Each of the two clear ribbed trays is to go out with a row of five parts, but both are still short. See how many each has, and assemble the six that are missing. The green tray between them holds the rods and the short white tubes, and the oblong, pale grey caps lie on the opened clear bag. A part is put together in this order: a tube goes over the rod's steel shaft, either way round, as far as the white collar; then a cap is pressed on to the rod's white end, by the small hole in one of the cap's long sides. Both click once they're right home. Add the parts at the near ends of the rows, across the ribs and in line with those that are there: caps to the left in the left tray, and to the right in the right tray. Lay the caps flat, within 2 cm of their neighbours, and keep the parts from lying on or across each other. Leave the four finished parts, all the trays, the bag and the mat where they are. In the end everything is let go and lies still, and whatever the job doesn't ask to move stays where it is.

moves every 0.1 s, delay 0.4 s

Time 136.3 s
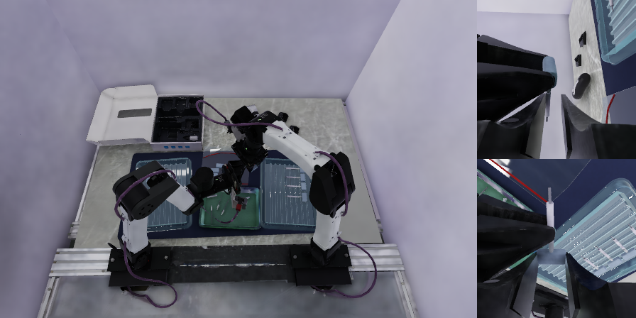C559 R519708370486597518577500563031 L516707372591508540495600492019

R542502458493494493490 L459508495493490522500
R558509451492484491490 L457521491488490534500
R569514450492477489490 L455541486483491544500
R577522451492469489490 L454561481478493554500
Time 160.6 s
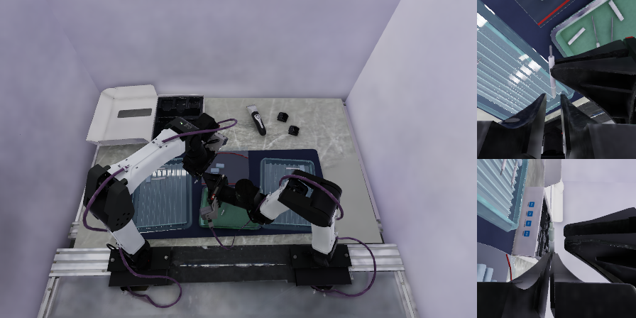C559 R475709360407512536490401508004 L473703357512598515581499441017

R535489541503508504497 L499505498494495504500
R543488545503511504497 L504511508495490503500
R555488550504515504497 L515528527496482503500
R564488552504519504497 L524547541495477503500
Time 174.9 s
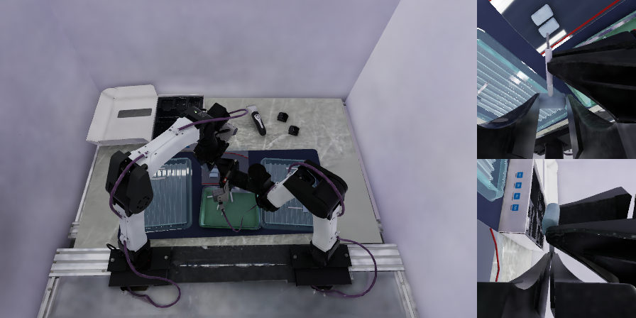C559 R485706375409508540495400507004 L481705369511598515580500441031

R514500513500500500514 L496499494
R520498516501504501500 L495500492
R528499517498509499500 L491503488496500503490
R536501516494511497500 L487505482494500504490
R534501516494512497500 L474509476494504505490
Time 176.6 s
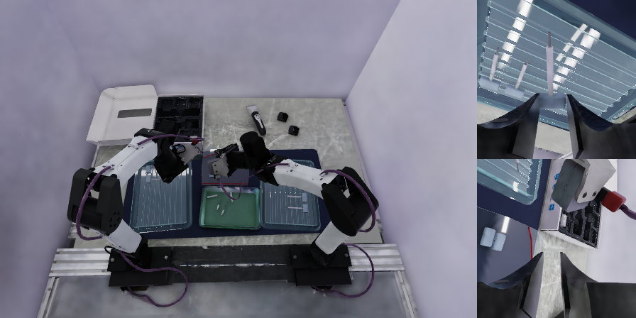C559 R486702378419552526480433572020 L438722363512599511545505411031

R561542488468530454500 L500512480491517496490
R559529486480521464500 L506510477489511496490
R550516491490514473500 L506510475488506496490
R542510498497510480500 L506510474487504496490
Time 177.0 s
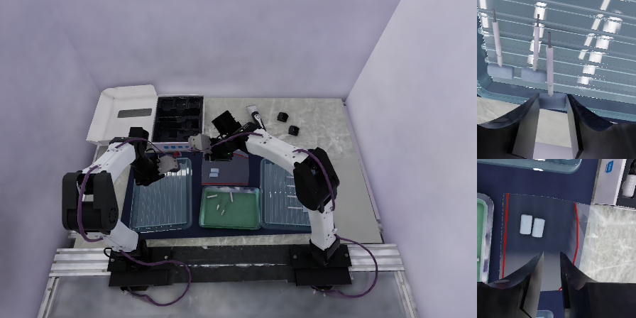C559 R486716382451587509490485598020 L422727364515598512519509402031

R535508504501507483500 L506510473487503496490
R530507509503506486500 L505509474487502497490
R528507511504505487500 L503508476488500498490
R525506512505504488500 L501506479489500499490
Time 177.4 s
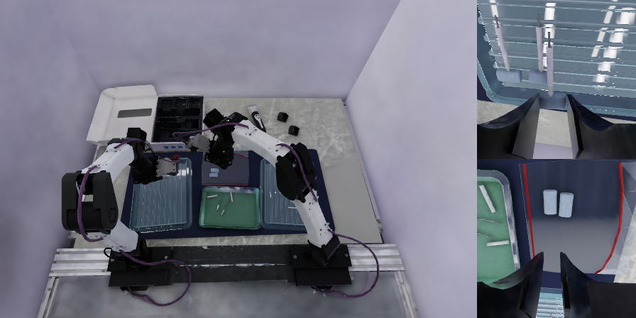C559 R493721376469595495501505600020 L423728365516598512511510401031

R520506511505503490500 L501503484492499499490
R516505510504502492500 L500501489495499500490
R512505509503502495500 L499499494
R508504506502501496500 L499499497
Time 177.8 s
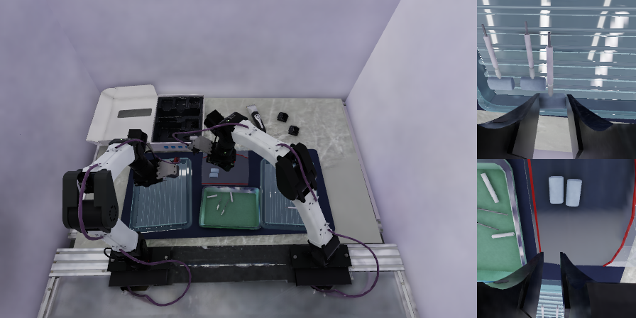C559 R496721375475597495503506600020 L424730362518598506510504401031

R504504504
R501503501
R499502499 L499499502
R498500499 L499499502
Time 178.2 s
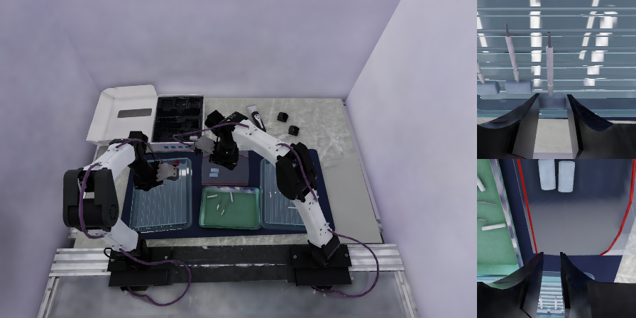C559 R500722377481598499505502600020 L424730359519598501510499400031

R498500499 L499499502
R498500499 L499499502
R498500499 L499499502
R498500499 L499499502
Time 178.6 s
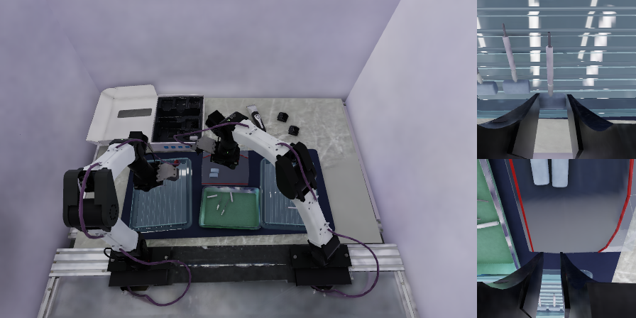C559 R501723378482598500506501600020 L424730359519598501510499400031

R498500499 L499499502
R498500499 L499499502
R498500499 L499499502
R498500499 L499499502
L499499502
L499499502
L498505501
L498511501
L498514500
L499515501500500500490
L499514503
L500514502
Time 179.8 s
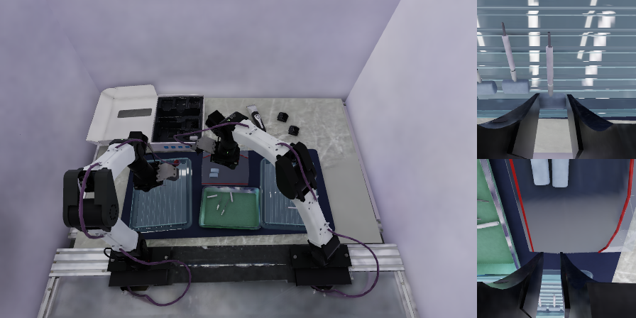C559 R501723378482598500506501600020 L424731358519598501511499401031

L500514501
L500513500
L500510500
L501508500
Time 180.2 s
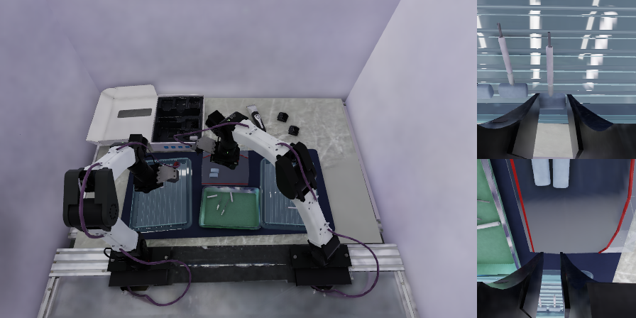C559 R501723378482598499506502600020 L423734359519598502511500401031

L501507499
L501507498
L501507498
L501507497
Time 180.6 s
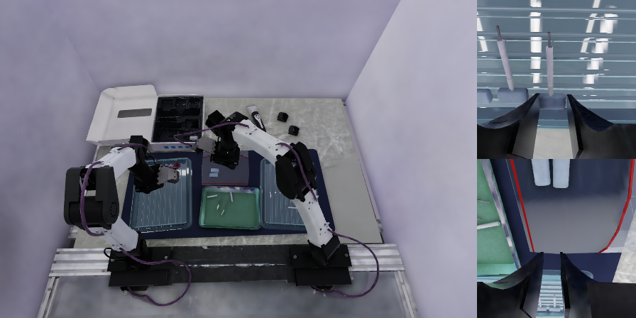C559 R501723378482598499506502600020 L423735359519598503511501401031

L501505498
L501503498
hold
hold
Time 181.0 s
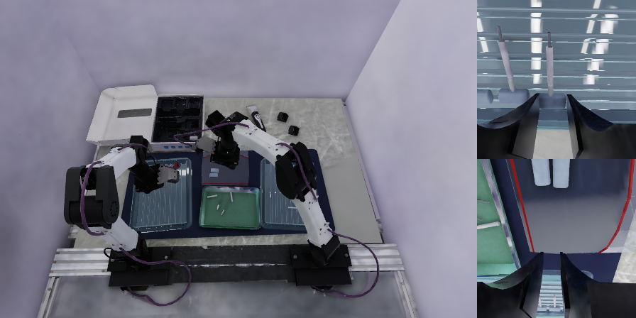C559 R501723378482598499506502600020 L423736359519598502511500401031

hold
R506498504503503503506 L500500500500500500514
R513498507506506506506 L500500500500500500508
R529494514513512513505 L500497500500500500508
R543482524521518519500 L500493500
R550467538531523527500 L500485500
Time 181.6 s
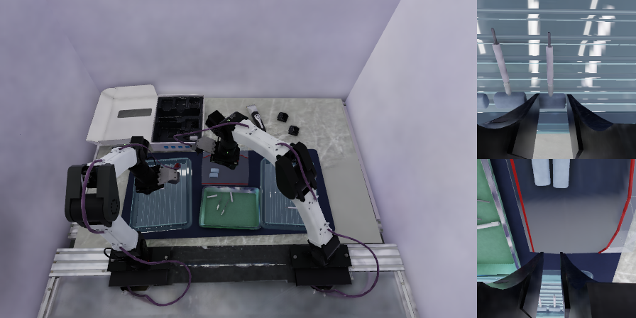C559 R500723378481598500506501600021 L423737359519598501511499401031

R548459550539526532500 L500477502
R543463552541525531500 L508468500500495501500
R539469550539524528500 L517461501501491502500
R526474544533518523500 L537459495500481504500
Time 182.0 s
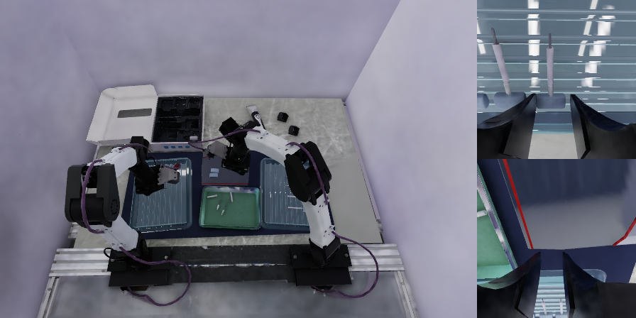C559 R515727378475596509518495598025 L423737359519598501511499401039

R518475537527514519500 L554461487498472506500
R505474528520508514500 L566464481497461507500
R499475519515505510500 L570465480499453508500
R496477512510503508500 L571473480502447506500
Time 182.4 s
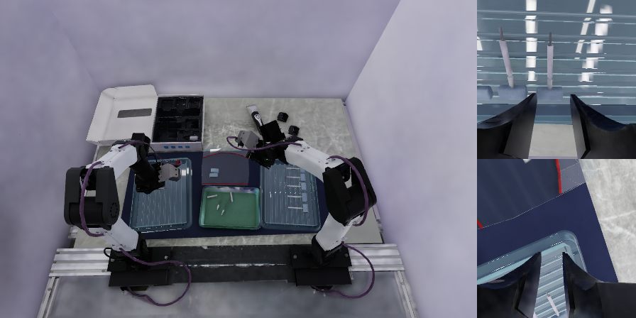C559 R532723388462580545544473586025 L428730359517598501516498401039

R498482507507503506500 L571482481504444505500
R499486504505503505500 L571498482505443502500
R500487503505503504500 L573511485506443500500
R501488502504502504500 L573517488508445497500
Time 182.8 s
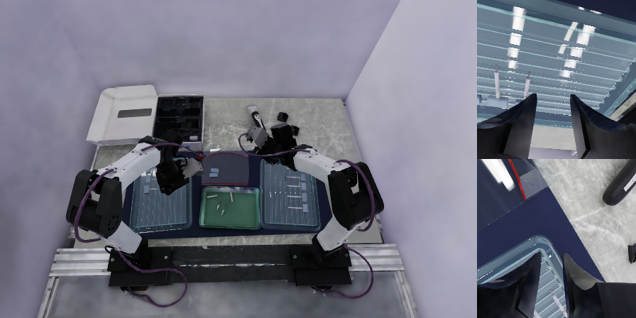C559 R533721394458571557550466579025 L451722353510599503543498410039

R501492502503502502500 L576517494512447493500
R501497502 L566511502513455491500
R501502501 L555505508513463490500
R502504500 L537498513511474492500
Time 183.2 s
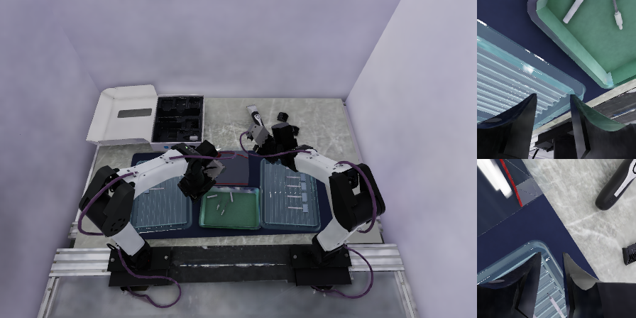C559 R533718394456567560552465578025 L472726343502600505578502437039

R502504499 L524494516509483493500
R502504499 L516491516507490495500
R502504499 L513491514506495496500
R502504500 L511491513506497497500
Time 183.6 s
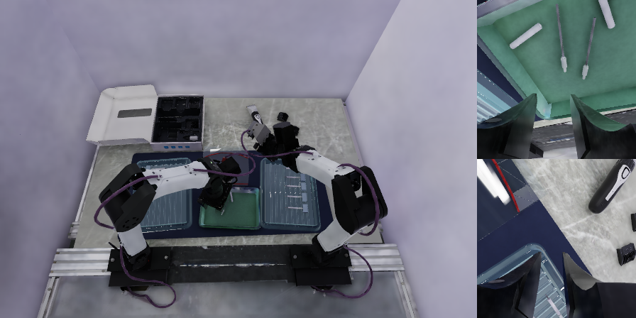C559 R533716395456565562554464576025 L486732339502599512594502467039

R501503500 L510492512506498497500
R501503499 L508493510505499497500
R501503499 L505496506503499498500
R501503499 L503497503
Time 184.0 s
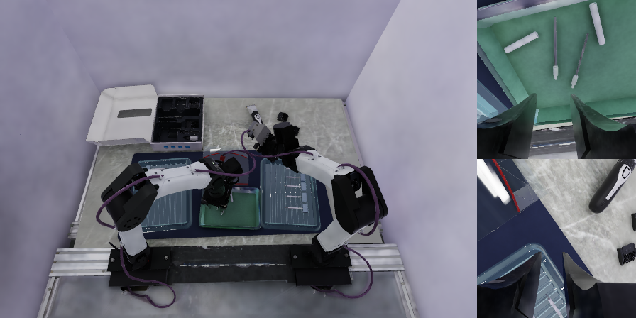C559 R533716395456565562554464576025 L488731341503599515597501474039

R501503500 L502497502
R501503499 L501498500
R501503499
R501503499
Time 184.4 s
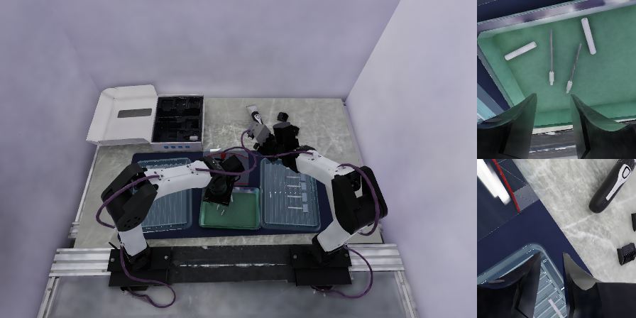C559 R533716395456565562554464576025 L490730343504598519597500476039

R501503499
R500502499
hold
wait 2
L498508500500500500478
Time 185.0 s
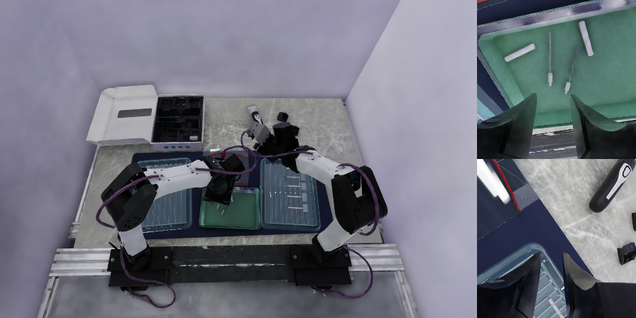C559 R533717395456566561554464576025 L490730344505598519597500476039

L496516501500500500478
L496521501500500500484
L495526500
L496525500
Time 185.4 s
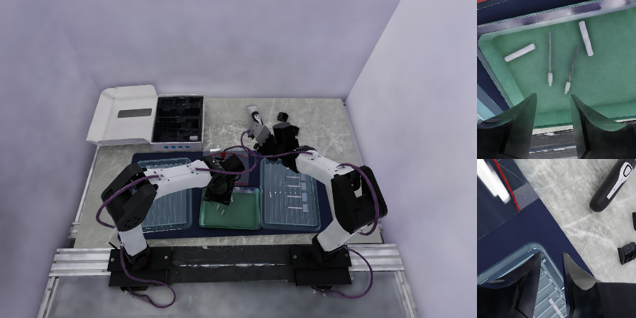C559 R533717395456566561554464576025 L490730344505598519597500476032

L496524501
L495519500
L495514499
L494511498498500502500
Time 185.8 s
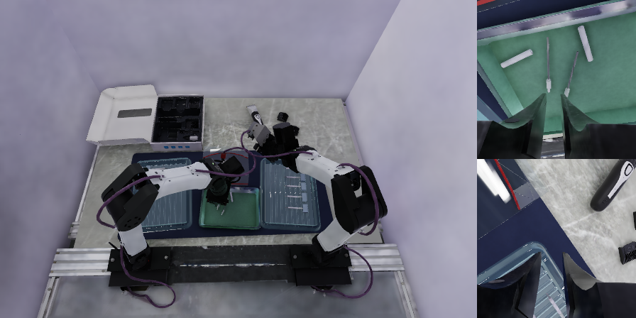C559 R533717394456566561554465577025 L491733344506598521597499476017

L493511497498500503500
L492511497498500503500
L492511497498500503500
L493510497498500503500
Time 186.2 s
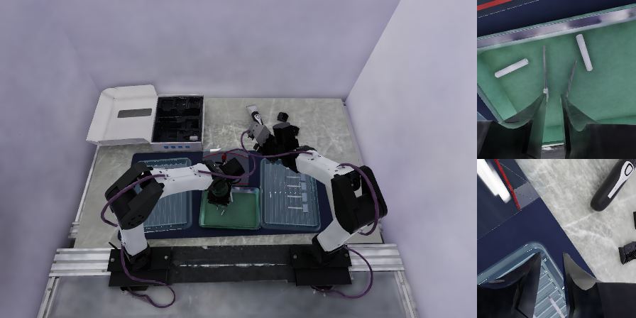C559 R533717394456566561554465577025 L492735345507597521597498476017

L495506498
L497502500
L498501501
L498501501
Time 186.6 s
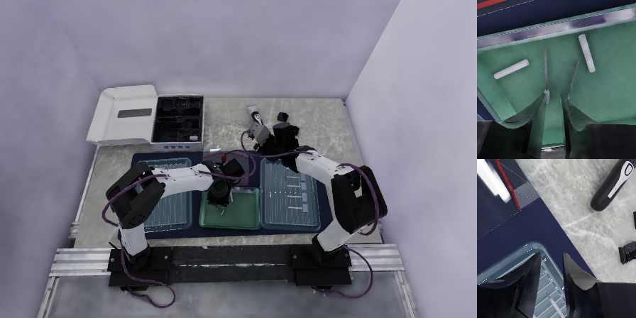C559 R533717394456566561554465577025 L490737344505598520597500476017

L498501500
hold
L498501500
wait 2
R500500501500500501487 L498501500500500501483
R500500501500500501487 L498501500500500501483
R500500501500500500489 L497501500500500501491
L496501500
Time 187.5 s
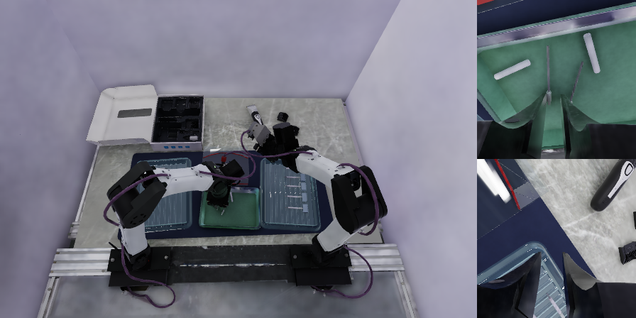C559 R533717394456566561554465577025 L490738344505598519597500476017

L496501500
L496501499
L496501499
L497501499
